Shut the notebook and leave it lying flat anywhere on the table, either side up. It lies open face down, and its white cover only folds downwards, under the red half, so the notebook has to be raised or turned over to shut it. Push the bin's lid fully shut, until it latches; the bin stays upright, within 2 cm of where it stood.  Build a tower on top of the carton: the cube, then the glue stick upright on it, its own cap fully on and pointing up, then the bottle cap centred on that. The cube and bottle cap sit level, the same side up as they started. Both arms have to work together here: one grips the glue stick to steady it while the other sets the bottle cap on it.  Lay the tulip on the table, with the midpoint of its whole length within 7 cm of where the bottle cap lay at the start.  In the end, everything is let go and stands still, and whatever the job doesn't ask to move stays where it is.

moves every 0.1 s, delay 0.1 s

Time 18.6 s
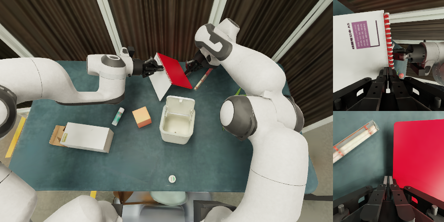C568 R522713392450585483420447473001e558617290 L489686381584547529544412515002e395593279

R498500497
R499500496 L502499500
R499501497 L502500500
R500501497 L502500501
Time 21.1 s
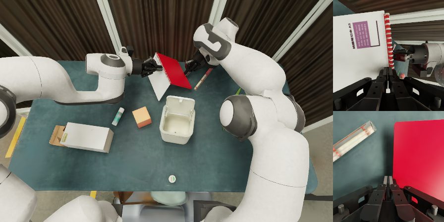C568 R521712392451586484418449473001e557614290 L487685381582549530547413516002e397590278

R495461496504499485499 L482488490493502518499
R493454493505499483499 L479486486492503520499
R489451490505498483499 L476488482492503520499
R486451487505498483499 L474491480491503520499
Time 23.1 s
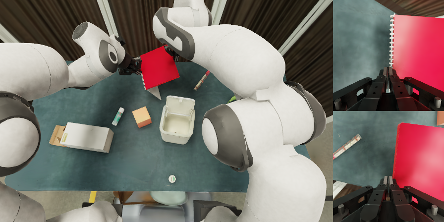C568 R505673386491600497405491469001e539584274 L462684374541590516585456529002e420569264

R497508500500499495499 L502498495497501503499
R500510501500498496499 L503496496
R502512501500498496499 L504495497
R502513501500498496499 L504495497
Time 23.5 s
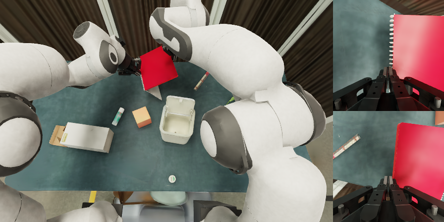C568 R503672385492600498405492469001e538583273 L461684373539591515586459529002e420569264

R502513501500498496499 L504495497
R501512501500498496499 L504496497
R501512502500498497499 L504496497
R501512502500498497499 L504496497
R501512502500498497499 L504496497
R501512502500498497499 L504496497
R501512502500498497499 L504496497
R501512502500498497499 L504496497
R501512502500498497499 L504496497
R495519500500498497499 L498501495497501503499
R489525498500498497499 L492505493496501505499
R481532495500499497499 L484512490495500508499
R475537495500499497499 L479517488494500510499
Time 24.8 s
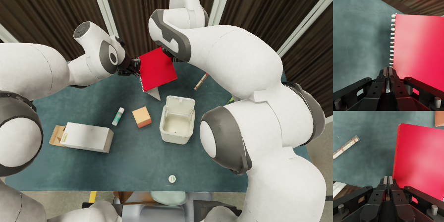C568 R502674384493600497405492469001e537583273 L459685373536592514587461529002e420569264

R473543496501499497499 L477523487494500510499
R472548498501499497499 L478527487494500510499
R475554500502498497499 L480531488495500510499
R477558502502498497499 L483534490495501510499
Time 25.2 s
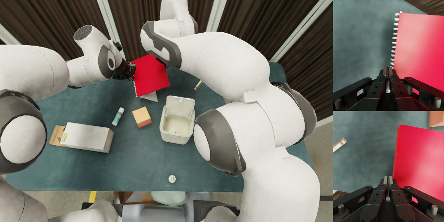C568 R494681380493600496405492470001e534584273 L451692369526596511591472531002e421569265

R482559504502498497499 L488535493496501509499
R485557506502499498499 L491535496497500507499
R488555508502499498499 L494534499498500505499
R490553509502498498499 L496534501
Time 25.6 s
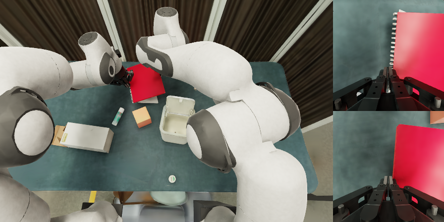C568 R489694377494600496405493470001e531588275 L445701366518598506593481531002e422571268

R491549509503498498499 L498532502
R492545510503498498499 L499529503
R494539510503498498499 L501526503
R495535510502498498499 L502523504
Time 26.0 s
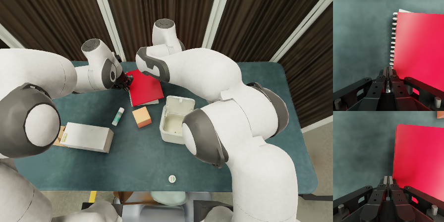C568 R487705377493600496405492470001e530592277 L443708365516599505593483532002e422574271

R496531511503498498499 L504519504
R496528512503498498499 L504517505
R496525512503498498499 L504515505
R496523512503498498499 L504513505
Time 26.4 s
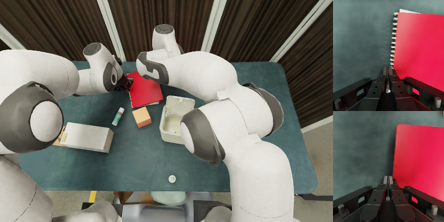C568 R487710376493600496405492470001e529595279 L443712365516599505593483533002e422576273

R496521512503498498499 L504512505
R497519512503498498499 L504511506
R498518512503498498499 L503509505
R499517513503498498499 L502508505
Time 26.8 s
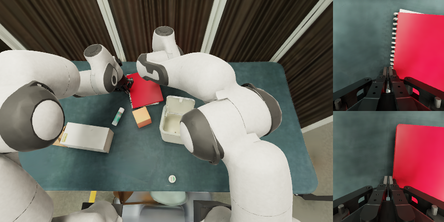C568 R487711376493600496405492470001e529596279 L442714365516599505593483533002e422577274

R502516514502498498499 L500507504
R505515515502498498499 L497507503
R506513515502498498499 L495505502
R507512516502498498499 L494504501
R508505516502498498499 L493497501
R509498516502498498499 L492490500
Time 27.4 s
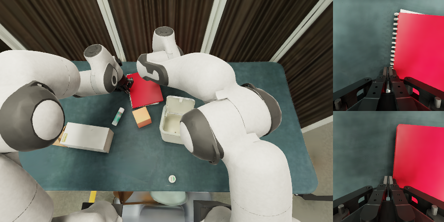C568 R487712376493600496405492470001e529596279 L442713365516599506593483533002e422577273

R509484516502498498499 L492477500
R510473515502498498499 L492465498
R511477513501498497499 L493471495
R511486510500498497499 L494481492
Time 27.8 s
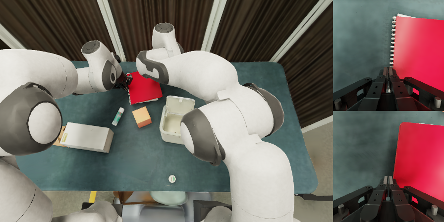C568 R486706378493600498405492470001e529594278 L442707367515598508593483532002e422575271

R512498509500498497499 L494493489497501499499
R512508509500498497499 L494503487496500499499
R512512508500498497499 L494506489496500499499
R512513508500498497499 L495505492
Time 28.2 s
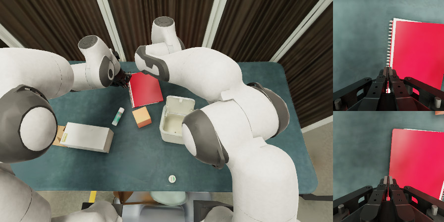C568 R486701378493600498405492470001e530592277 L441703366515599507593483532002e422572269

R512512509500498497499 L497502497
R511510509500498497499
R507505509 L501500502
R503501508 L501500502
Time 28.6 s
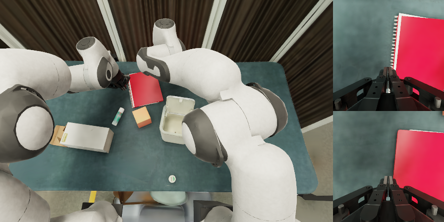C568 R489704379495600497405494469001e530593278 L440704364516599505593483533002e421572268

R500499505 L501500502
R498498503 L500500502
R498498500 L499500502
R499499499 L499500502
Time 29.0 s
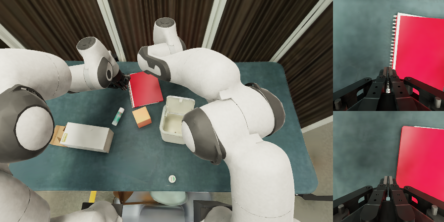C568 R489704381496600498405495468001e530595279 L440704364516599505593483532002e421572268

R499500498 L499500502
R499500498 L499500502
R499500498 L499500502
R499500498 L499500502
R499500498 L499500502
R499500498
R499500498
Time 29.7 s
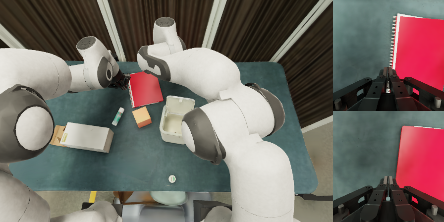C568 R489704381496600498405495468001e530595279 L440704365516599506593483532002e421572268

hold
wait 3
R505491491500496500499 L499500495499503501540
R509481483501493500499 L498498489497506501540
R513469474501489500499 L497497486496508502540
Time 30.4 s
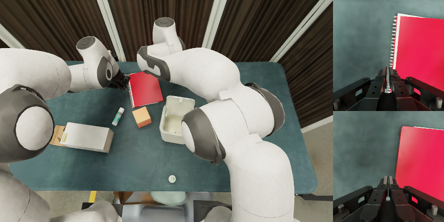C568 R489704380496600497406495466001e530594278 L440704364516599505594483531010e421572268

R517459469501487500499 L496495484496509503540
R519455465502487500499 L495493484497509503537
R521454463502486500499 L495491483497508503527
R522456461501486499499 L494490482497508503518
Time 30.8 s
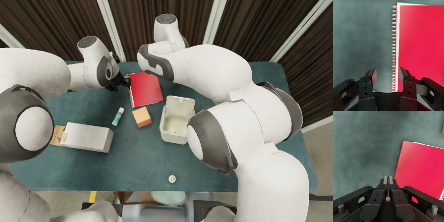C568 R492695374497600497411496455001e532585273 L440705361515599499596486524047e421572268

R523457460501486499499 L494490481497508503509
R519468467501489500499 L494491483498506503500
R520468467501489500499 L494492482498506503500
R521467466501488500499 L494492480497507503500
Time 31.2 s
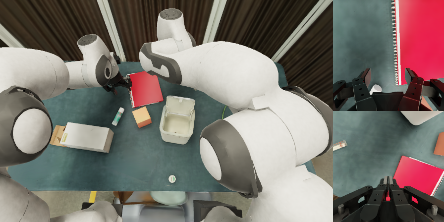C568 R496684366498600498417497444001e536574264 L439703358513599495598488517060e421571267

R522464464501487499499 L494492477497508503500
R519470469501489499499 L495493480498506503500
R520468468501489499499 L494492480498506503500
R521467466501488499499 L494492479498507503500
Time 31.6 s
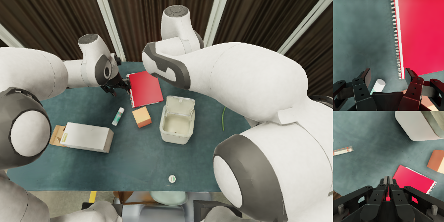C568 R501676359499600498424498435001e539567256 L439702355511599491599490511060e421570266

R523465464501487499499 L494492477497508503500
R520471470501490500499 L495493480498506503500
R520472466501489500499 L495493480498506503500
R520474461501488500499 L495493479498507503500
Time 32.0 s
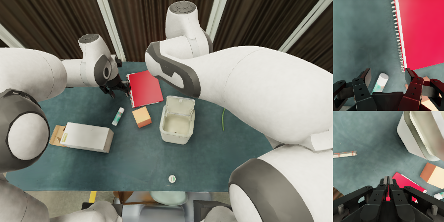C568 R505667351500600499433499426001e542561246 L438702351509599487599491505060e421569265

R520474456501487500499 L495492477497508504500
R516479463501490500499 L496493480498506503500
R511488460501493501499 L496492477497507503500
R506498456500494501499 L496492474497509504500
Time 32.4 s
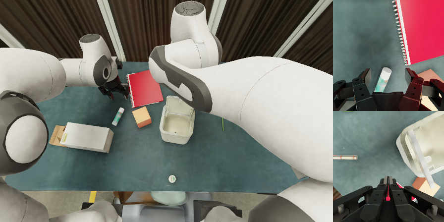C568 R510661342501600499442500419001e544557236 L437701348507598483600493499060e422568263

R501502453500496501499 L495492470496512504500
R497500453 L495491469495513505500
R494497452502499503499 L496492468495513504500
R493494451503500503499 L496492469496512504500
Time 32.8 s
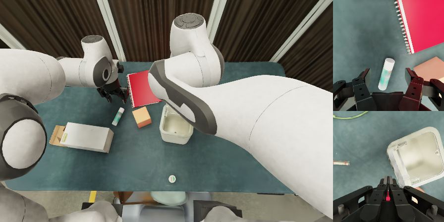C568 R510662330503600497446500416001e545554227 L435700342502597477599496489060e422567262

R492501449503501503499 L496494470496512504500
R492508448503502503499 L496496471496511504500
R494508462503503503499 L497496477498508503500
R495515468503503503499 L498498479498508503500
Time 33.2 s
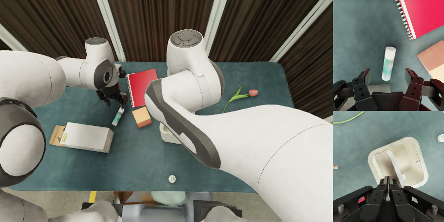C568 R508662317503600497448499415001e546553217 L434700335497596472598497479060e423565260

R495519475504503504499 L497499480498508503500
R495518481503503504499 L498499482498507503500
R495519484503503503499 L499500484498506503500
R495518488503503503499 L499501485499506503500
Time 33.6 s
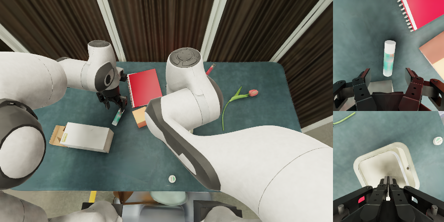C568 R507667309503600497448499415001e547552212 L433700332493595470596498473060e424565259

R495517490503503503499 L499502486499506502500
R495512494503503503499 L499502488499505502500
R495511496503503503499 L499503490499504502500
R495510498502504503499 L500504491499504502500
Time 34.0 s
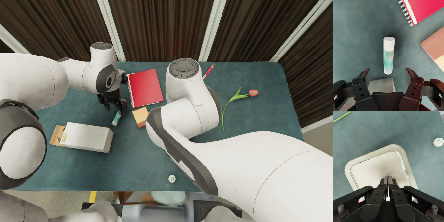C568 R507672307503600498448500415001e547552212 L433701330491594468595499469060e424565259

R495511498502504503499 L500506492500504502500
R495512499502503503499 L501507493500503501500
R495513499502503503499 L501508494
R495514499501503503499 L501509495
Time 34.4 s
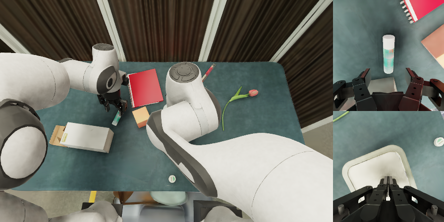C568 R507674306503600499448500415001e547552212 L432702329489594468594499467060e424565260

R495513500501503503499 L500508496
R495510501501503503499 L500506497
R495508501502503503499 L500505498
R495506501502503503499 L500504498
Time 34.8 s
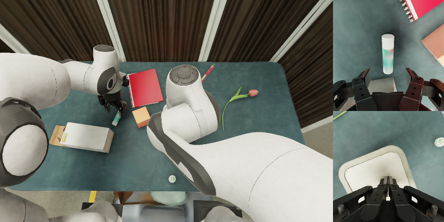C568 R507676306503600498448500415001e546552213 L432703328489594467594499466060e424566260

R495505502502503503499 L500503499
R495505502502503503499 L500503499
R495504501501503502499 L501503499
R496503501 L501503498
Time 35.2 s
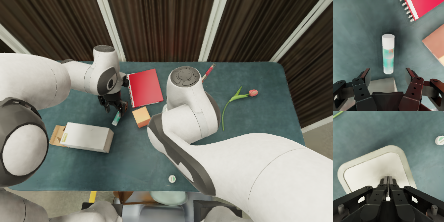C568 R507677306502600499447500415001e546552213 L432704328489594467594499466060e424566260

R496502501 L501502499
R497502500
R498501500
L499498500
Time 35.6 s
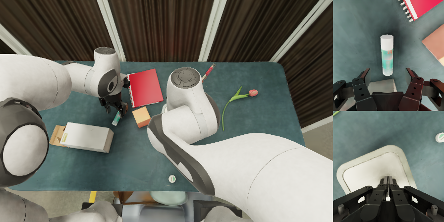C568 R506677306501600500445500416001e546552213 L433705328488594468594500465060e424566260

L499498500
L500498500
L500498499
L500498499
L500498499
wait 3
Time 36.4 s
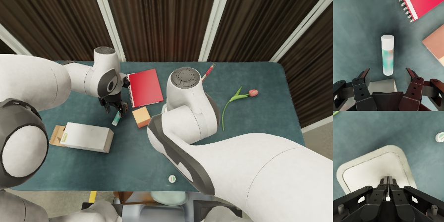C568 R506677306501600500445500416001e546552213 L433704328488594469594500465060e424565260

hold
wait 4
R498493501500498500540 L500509500
R497487501500496500540 L500516500
R497485502500495500540 L500517501
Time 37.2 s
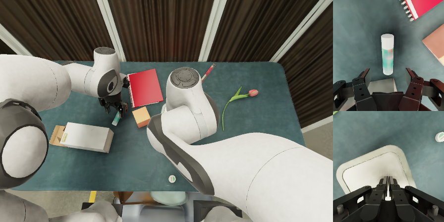C568 R505677306500600500446500416008e546552213 L432705328488594468594500465060e424565260

R496484504500491500540 L501521502
R496484506499488500540 L501522503
R496484507499487500540 L501522504
R496485507499488500540 L501520504
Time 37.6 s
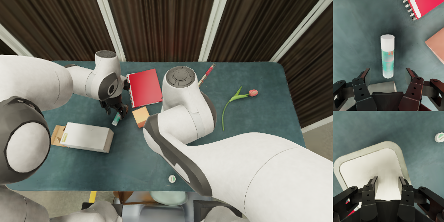C568 R502676306500600500452500412042e546552214 L432708327488594468594501465060e424567262

R497485507500489500539 L501519504
R497486506500489499530 L502517504
R498485506500489499522 L502517505
R499485506500489499513 L502516505
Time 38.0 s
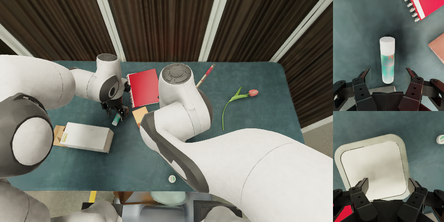C568 R500675308500600500461500408076e546553215 L432712327488594468594500465060e424568264

R501486506500492499505 L501514505
R504487505500494499500 L501511505
R506488504500496499500 L501509506
R507488503500497499500 L501507506
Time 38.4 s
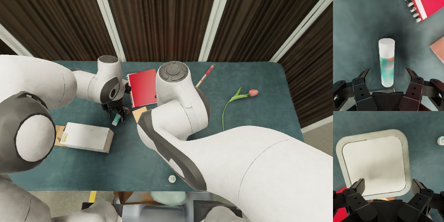C568 R498674308499600500467500406085e545553216 L432714326488594468594500465060e424569265

R507488503 L501507506
R507488503 L501506506
R507489503 L501505505
R508491502 L500503504
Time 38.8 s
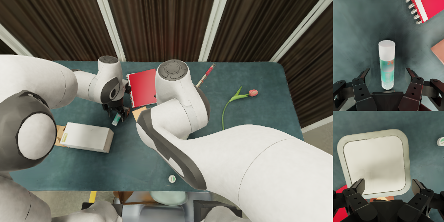C568 R498673309499600500469499405085e545553216 L432715327488594468594500465060e424570266

R508493501 L500501503
R506496500
R504498499
R502500499 L500498499
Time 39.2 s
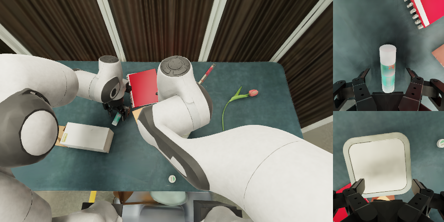C568 R499671309500600500469500405085e546553215 L433716328488594468594500465060e423571267

R502502498 L500499498
R501503498 L500499498
R501503498 L500499498
R501502499 L500499498
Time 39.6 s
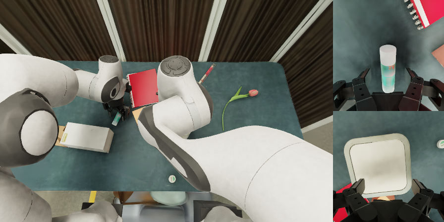C568 R500671309500600500469500405085e546553215 L433716328488594469594500465060e423571267

L500499498
L500499498
L500499498
L499499498
L499499498500501500460
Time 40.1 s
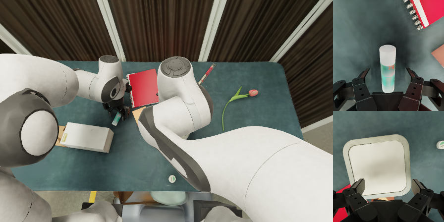C568 R500671309500600500469500405085e546553215 L433716328488594469594500465060e424571267

L499499498500501500460
L499499498500501500460
L500499498499500500460
L500499498500500500464
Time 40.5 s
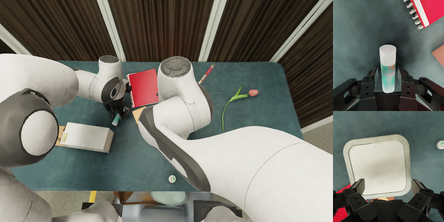C568 R500671309500600500469500405085e546553214 L433716328488594469594500465032e424571267

L500498499500500500473
L500498499500500500477
L500498499500500500477
L500498499500500500477
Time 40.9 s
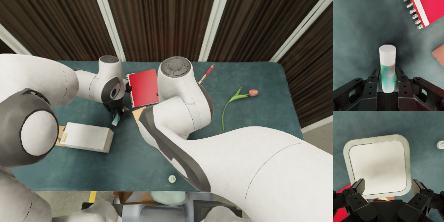C568 R500671309500600500469500405085e546552214 L433716328488594468594500465023e424571267

hold
hold
hold
hold
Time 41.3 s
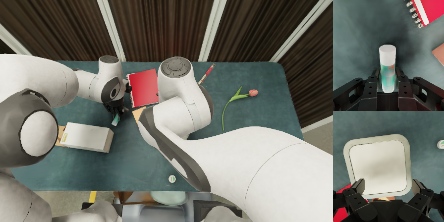C568 R500671309500600500469500405085e546552214 L433716328488594469594500465023e424570267

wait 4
L500487500500501499490
L499473500
L494462502504506492490
L490456504508510486490
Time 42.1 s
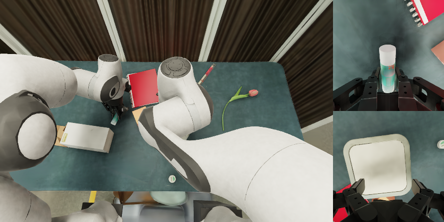C568 R500671309500600500469500405085e546553214 L432712329488594469593501464023e424569264

L482457503511512481490
L475460502513513479490
L470466501515514478490
L469470500515514478490
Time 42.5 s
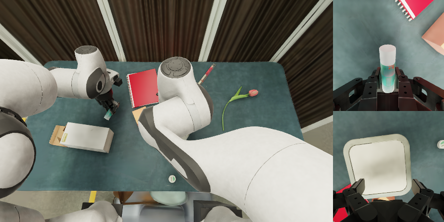C568 R500671309500600500469500405085e546553214 L427700330501597478587489453023e422562254

L469473498516515478490
L469474498516515479490
L468476497517515479490
L467476495517515479490
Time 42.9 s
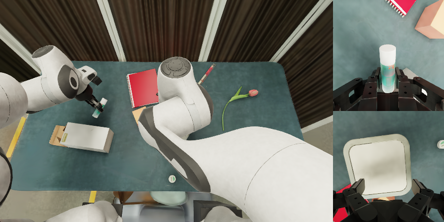C568 R500671309500600500469500405085e546553214 L416691330521597489576477439023e420558244

L467477491516515479490
L466477488515515479490
R489501505499495500500 L466478487515515479490
R477502510500490500500 L466478487515515478490
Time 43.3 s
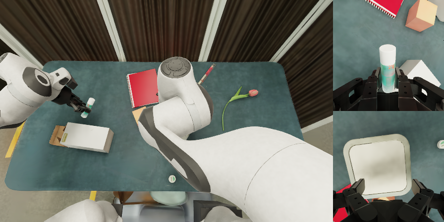C568 R500671309500600500469500405085e546553215 L406685326539592498560473425023e417556238

R465505517499484500500 L467480490515514479490
R455508523499480500500 L468481492514513480490
R457510523498481500500 L474486497512510483490
R456516525497480501500 L475488499511510483490
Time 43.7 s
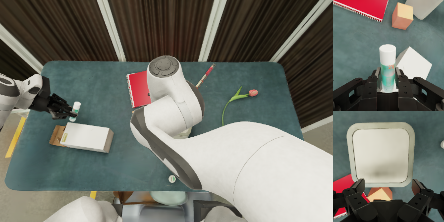C568 R493671311501600502482502402085e544553218 L396678319556583502543473414023e414556236

R455520526497479501500 L474490499512511482490
R460520524497481501500 L475493501510509484490
R460525524498481500500 L470492498511509483490
R460530524498480500500 L467491496512510481490
